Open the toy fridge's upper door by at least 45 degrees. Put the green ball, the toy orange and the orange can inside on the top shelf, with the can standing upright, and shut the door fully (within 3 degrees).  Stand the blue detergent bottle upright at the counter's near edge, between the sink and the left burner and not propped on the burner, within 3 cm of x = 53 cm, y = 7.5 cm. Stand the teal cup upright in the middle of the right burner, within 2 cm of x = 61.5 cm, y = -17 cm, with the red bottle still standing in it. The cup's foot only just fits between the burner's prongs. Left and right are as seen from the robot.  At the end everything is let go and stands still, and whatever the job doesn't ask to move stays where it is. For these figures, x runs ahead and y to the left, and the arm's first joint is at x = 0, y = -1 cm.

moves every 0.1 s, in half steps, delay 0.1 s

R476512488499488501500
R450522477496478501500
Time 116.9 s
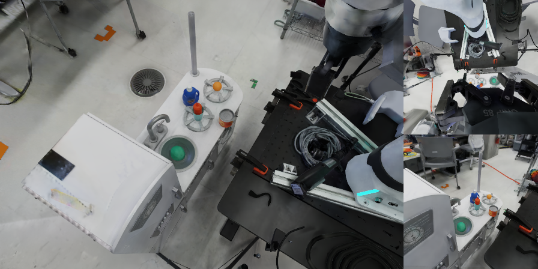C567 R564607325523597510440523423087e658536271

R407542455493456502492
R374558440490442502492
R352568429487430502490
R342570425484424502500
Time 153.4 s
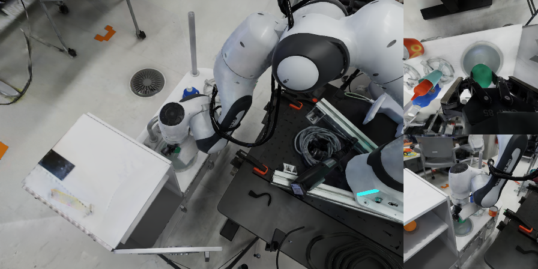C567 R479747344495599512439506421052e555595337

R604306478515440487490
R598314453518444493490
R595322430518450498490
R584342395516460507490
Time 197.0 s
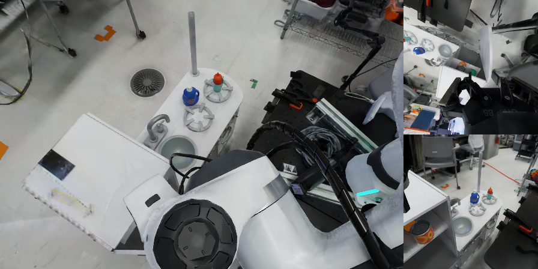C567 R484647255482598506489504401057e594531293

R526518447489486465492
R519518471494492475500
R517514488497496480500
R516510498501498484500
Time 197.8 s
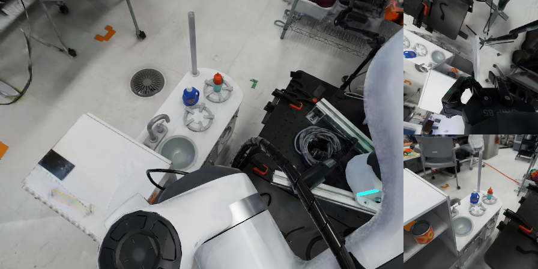C567 R486648247497600498497498400046e588533293

R510506501501500493500
R506504503
hold
hold
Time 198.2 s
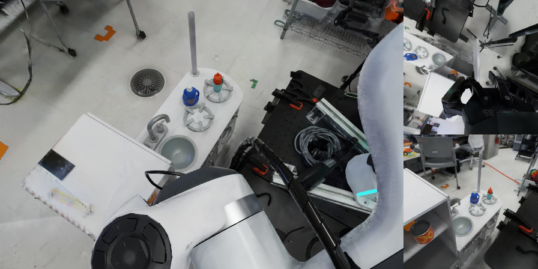C567 R488649247500600499497499400046e586534293

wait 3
R501524501
R504550501
R504576501501500501491
R501594501501500504491
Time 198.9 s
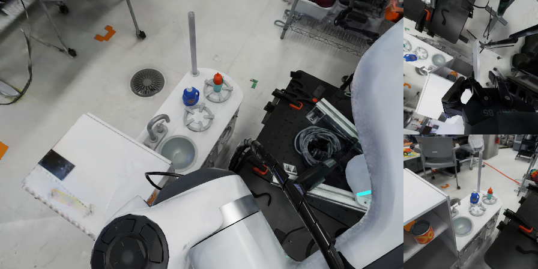C567 R488651247502600499497499400045e585535294

R499590501503502506489
R497576503502504507500
R496548501502504507500
R494526500502504507500
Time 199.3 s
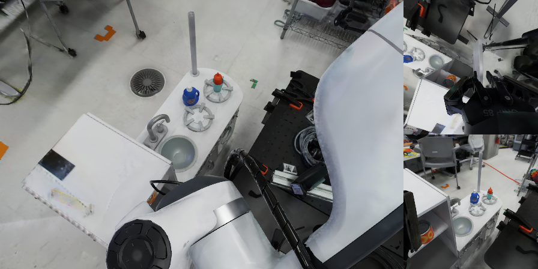C567 R489663247504600498498498400032e580538295

R496512501503504508500
R493506502503504508500
R493504502503504508468
R494504503503502508468
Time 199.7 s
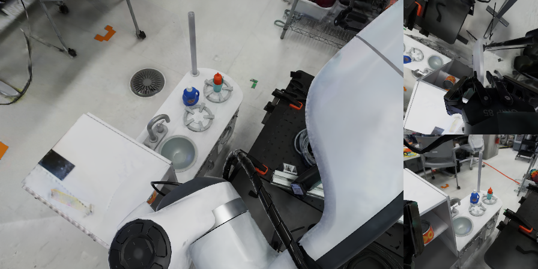C567 R489665247503600498498498400031e578539295

R497504503503502506471
R503504503501502504480
R504502501501502504489
R503502503501500501490
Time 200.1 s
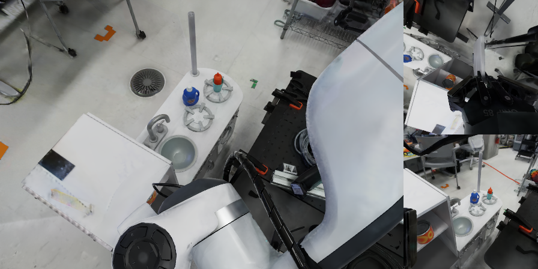C567 R488665246501600499497499400011e578539294

R503502503501500501490
R503502503
R503502503
R503502503
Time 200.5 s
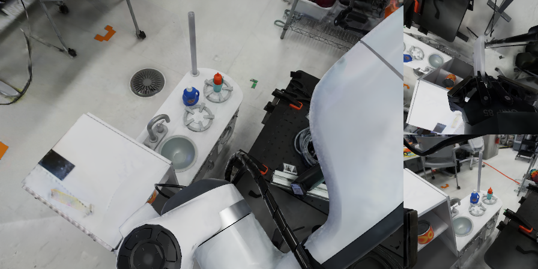C567 R488665247500600499497499400011e579538294

R504502501
R503502511500492497490
R502502521500484497490
R501502540500470497490
R498502554499460499490
R490502571499446499490
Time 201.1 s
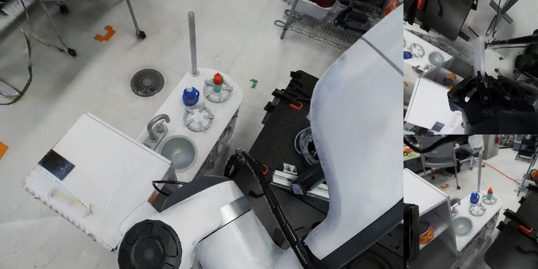C567 R488665249500600500503500400011e579538295

R486502581499438499490
R475502587499432499490
R468502588499428499490
R458502584499428499490
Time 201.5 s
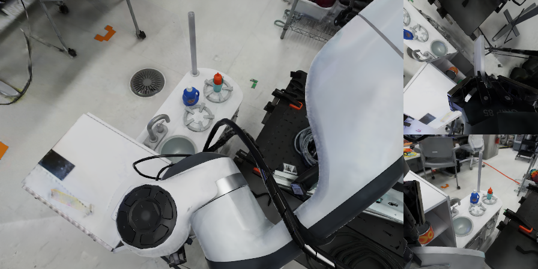C567 R485665260499600500532501405011e580538298

R452502581497428497490
R448502572499432496490
R446502565500434494490
R447502555498440493490
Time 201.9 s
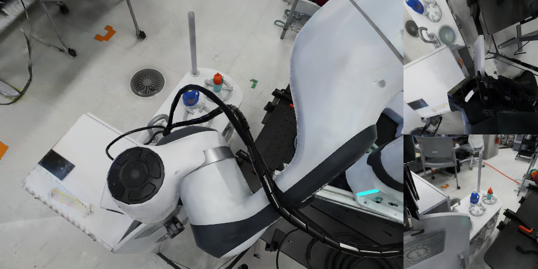C567 R479665271497600500562502421011e578539303

R450502546500446492490
R455502538498454490490
R461502532498460490490
R468502525498468490490
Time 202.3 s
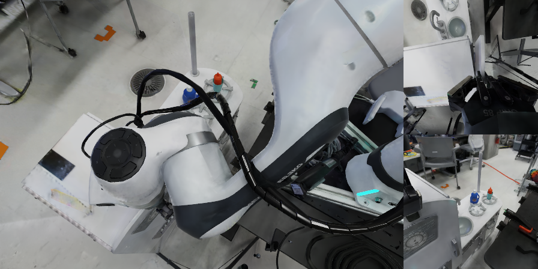C567 R473665277497600500579503438011e575542307

R472502520497474492490
R480502514497482492490
R487502510497488492490
R492502509497492492490
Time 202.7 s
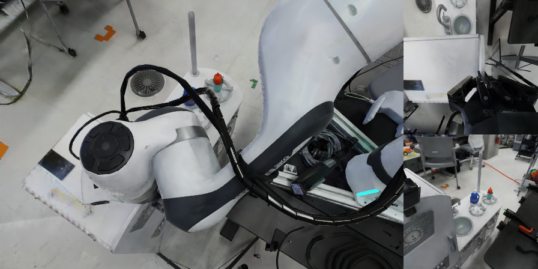C567 R470665279497600501585503447011e573544308

R493502507497494492490
R493502507497494492490
R493502507497494492490
R494502506498496493490
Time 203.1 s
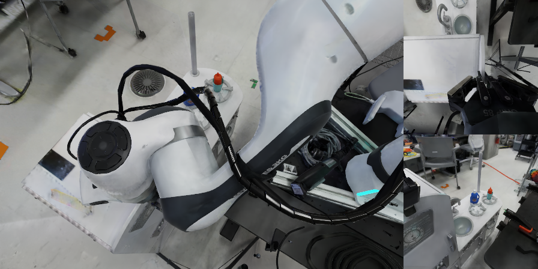C567 R469665279498600500585502448011e572544309

R494502506
R494502506
R494502506
R494502506
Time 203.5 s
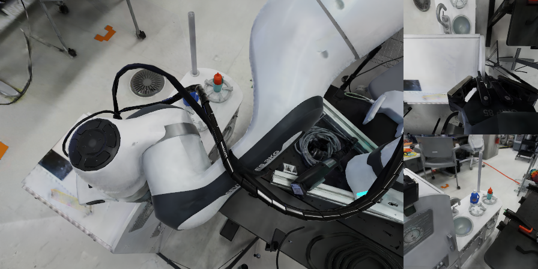C567 R469665279501600500586499449011e571546310

R494502506
R494502506
R494502506499500501535
R494502506499500501535
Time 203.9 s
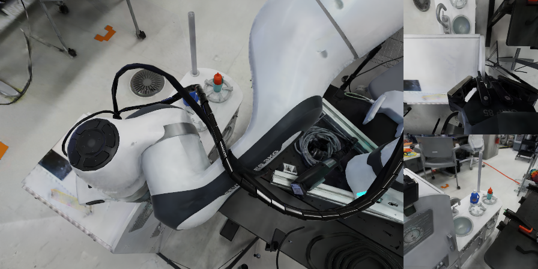C567 R469665279501600500586499449011e571546310

R494502506499500501533
R493496499500500503525
R493492490501500504516
R496488487501500504508
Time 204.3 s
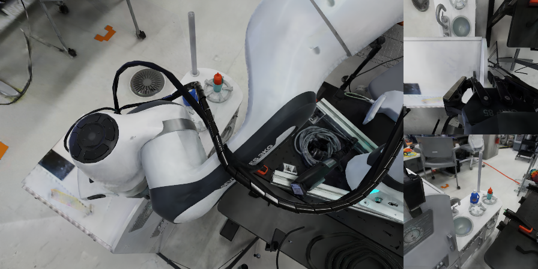C567 R469667281502600499586498449041e570547311

R497490489
R500492492
R501494499
R501496501
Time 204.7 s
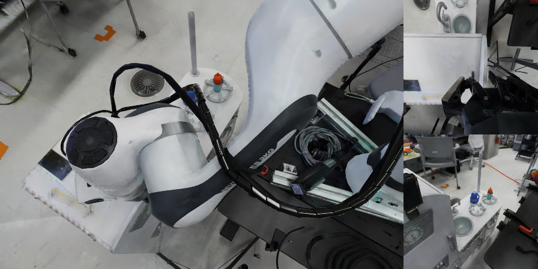C567 R468666279501600499587498450046e570547311

R501496504
R503500503
R504502504
R506478503
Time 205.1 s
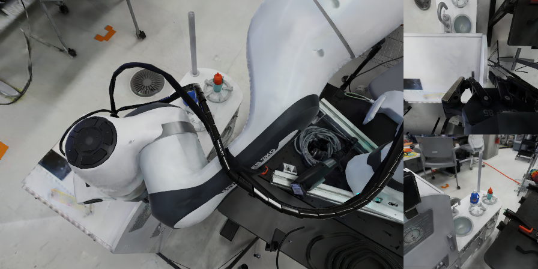C567 R468665279501600499587499450046e571546310

R507456501
R510414513
R516382524
R528420572499502496500
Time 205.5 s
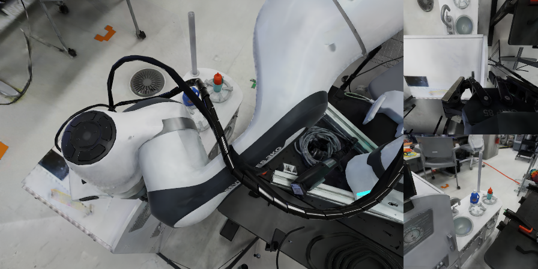C567 R467659280498600500586502449046e573544310

R533468615497500494500
R538524648496500493500
R540562661494500492500
R534578658493500493500
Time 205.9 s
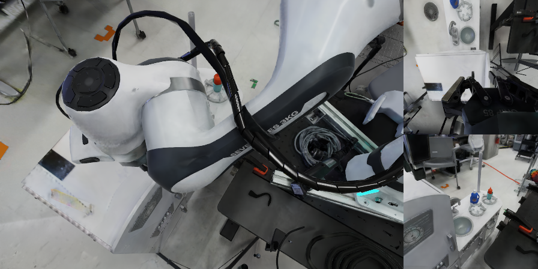C567 R469652297498600503584503446046e580540312

R528582649493502496500
R522588641493504499500
R519592638494506500500
R518600637494510500500
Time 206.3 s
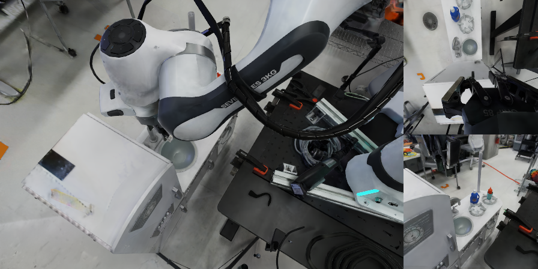C567 R475663323500600502581501441046e580542320

R518606637494514500500
R518612634494516500507e469558564
R516614633494518500507e466564564
R514616633494520500508
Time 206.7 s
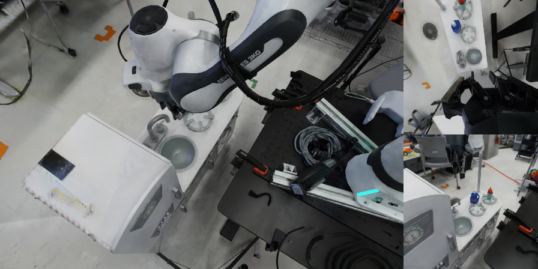C567 R480677345501600502574501433050e578547329

R508616633494522500500
R505618636494522500500
R504620637496524501500
R502622639496524501505
